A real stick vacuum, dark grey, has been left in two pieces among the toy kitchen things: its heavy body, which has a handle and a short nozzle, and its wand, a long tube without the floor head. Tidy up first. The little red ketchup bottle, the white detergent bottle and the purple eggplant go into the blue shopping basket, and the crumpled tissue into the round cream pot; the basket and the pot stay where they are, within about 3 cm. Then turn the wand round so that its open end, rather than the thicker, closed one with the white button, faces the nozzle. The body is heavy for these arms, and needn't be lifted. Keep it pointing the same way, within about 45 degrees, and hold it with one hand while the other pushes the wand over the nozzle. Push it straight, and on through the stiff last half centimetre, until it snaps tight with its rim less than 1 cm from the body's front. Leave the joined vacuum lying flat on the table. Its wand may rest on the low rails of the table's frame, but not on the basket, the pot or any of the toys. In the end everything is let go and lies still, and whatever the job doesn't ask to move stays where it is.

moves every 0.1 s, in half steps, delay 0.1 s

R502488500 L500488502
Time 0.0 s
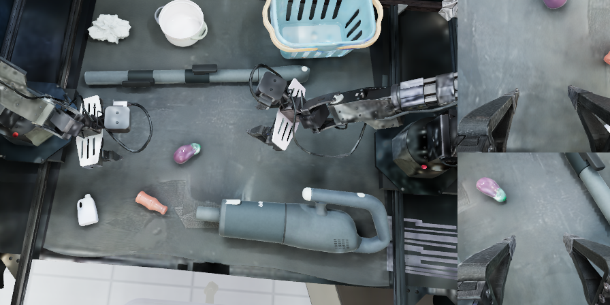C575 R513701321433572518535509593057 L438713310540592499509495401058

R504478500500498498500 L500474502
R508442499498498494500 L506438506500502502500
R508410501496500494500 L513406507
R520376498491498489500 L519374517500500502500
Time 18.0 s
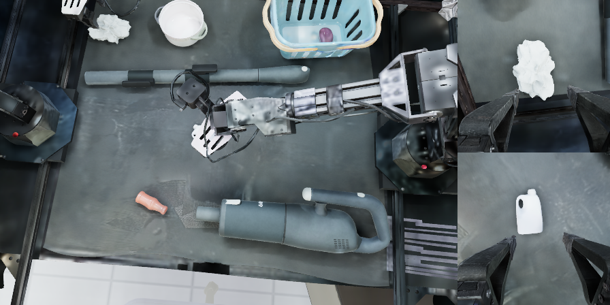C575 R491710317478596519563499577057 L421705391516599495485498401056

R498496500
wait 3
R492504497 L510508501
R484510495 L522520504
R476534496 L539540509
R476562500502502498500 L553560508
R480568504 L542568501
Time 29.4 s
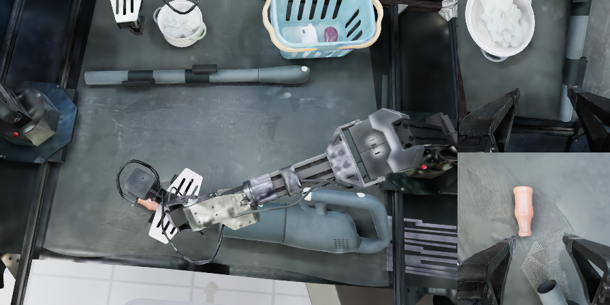C575 R463713276461589523546498589057 L450690377512599499507499400056

R479480484500496506500
R485478491
R490476497
R490476499
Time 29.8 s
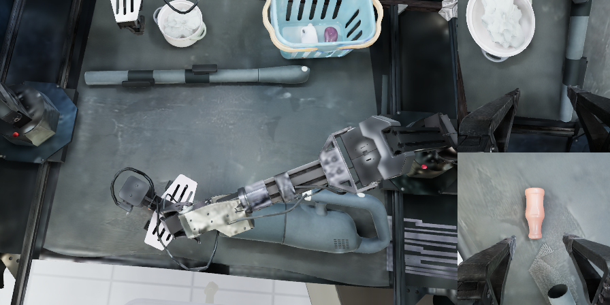C575 R462714274461589522545498589057 L451690377512599500507499400056

R490476499
R490476499
R492478499
R494484498
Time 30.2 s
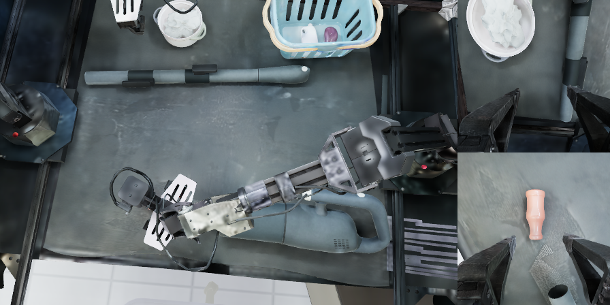C575 R461713274460589522545498589057 L451690377512599500507499400056

R496486498
R498488498
R498488498
R498490498
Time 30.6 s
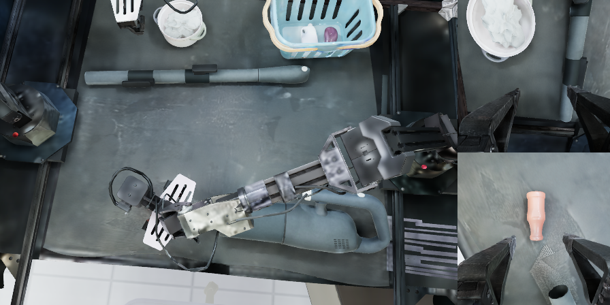C575 R461712274459588522545498589057 L451690377512599500507499400056

R498490498
R500494500
R500496502
hold
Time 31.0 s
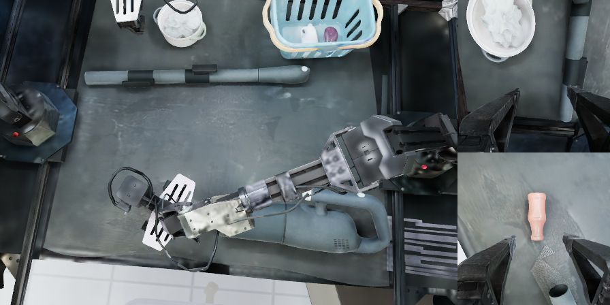C575 R461711274458588522545499589057 L451690377512599500507499400056

hold
R502504502
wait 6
R496512502
R490520505
R477536512500502498500
R468558521500506498500
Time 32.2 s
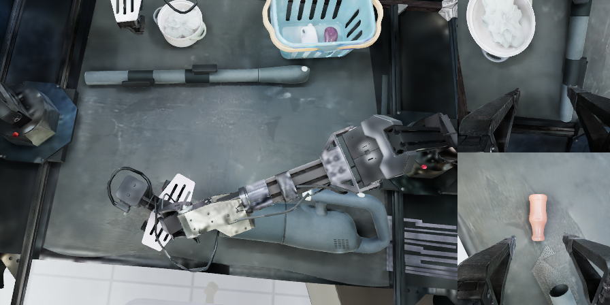C575 R459711273457588521544500590057 L451690377512599500507499400056

R468566525500506498500
R472564526
R477556520
R481548516
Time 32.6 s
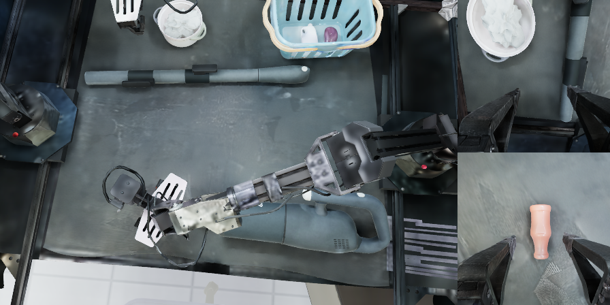C575 R454720276458588522546500589057 L451690377512599500507499400056

R487536511
R491530511
R495524508
R497520508
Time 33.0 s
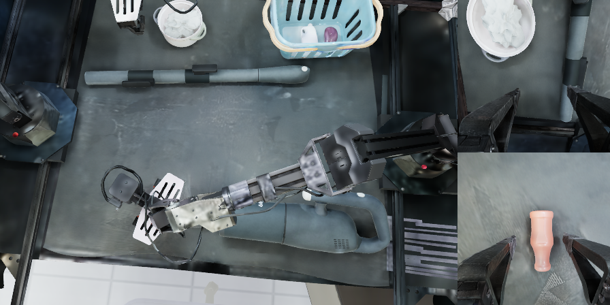C575 R453723276458588522546500589057 L451690377512599500507499400056

R497518508
R497516508
R499518508
R501512508
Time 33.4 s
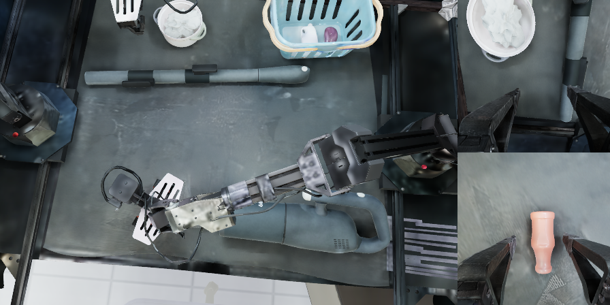C575 R453724277458588522546499589057 L451690377512599500507499400056

R500506506502500498460
R498504502500500498460
R500502500500500500460
R500500500500500500473
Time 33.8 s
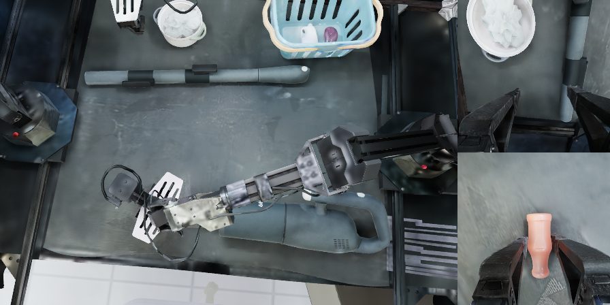C575 R453725277459588522546499589027 L451690377512599500507499400056

R500500500500500500474
R502502500500500500474
hold
hold
